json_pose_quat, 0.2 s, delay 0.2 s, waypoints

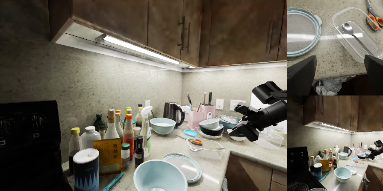R 420 -127 213, 71 6 -70, 21 -97 13, 52. Camera 190 433 406, 88 -46 -10, -46 -89 2
{"arm": {"position": [0.420, -0.127, 0.213], "rotation": [0.019, 0.913, 0.125, 0.388], "gripper": 0.052}}

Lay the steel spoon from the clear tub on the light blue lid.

{"arm": {"position": [0.481, -0.213, 0.141], "rotation": [0.042, 0.906, 0.243, 0.344], "gripper": 0.024}}
